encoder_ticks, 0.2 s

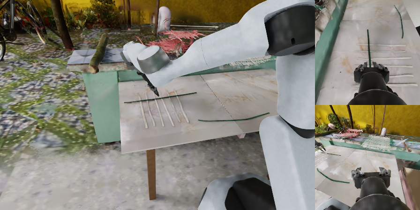R joints -117 73 70 136 23 -32 -37, 298 -322 187, 78 22 -58, 27 -96 -1, 90. L joints 14 -41 16 -49 3 -13 81, 520 395 41, 0 -43 -90, -100 0 0, 27. Camera -363 597 655, 77 -18 -61, -23 -97 0
721,2874,2845,3595,2311,1681,1622,90,2209,1583,2227,1495,2081,1905,2969,27

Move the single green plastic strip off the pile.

721,2874,2845,3595,2311,1681,1622,90,2227,1582,2228,1489,2085,1916,2942,28
